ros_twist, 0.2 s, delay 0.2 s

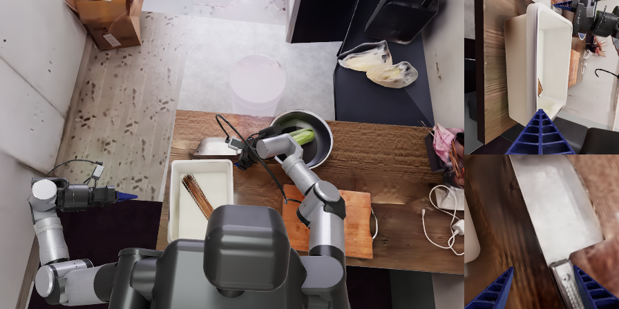R 485 -7 19, 15 52 -84, 96 -28 1, 71. L 260 346 185, 22 -84 -50, 9 -50 86, 0. Camera 24 0 1335, 33 1 -94, 5 -100 0

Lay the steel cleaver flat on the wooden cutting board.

right_twist: {linear: {x: -0.029, y: -0.005, z: 0.000}, angular: {x: 0.00, y: 0.00, z: 0.17}}
right_gripper: {position: 0.049}
left_twist: {linear: {x: 0.000, y: 0.000, z: 0.000}, angular: {x: 0.00, y: 0.00, z: 0.00}}
left_gripper: {position: 0.000}
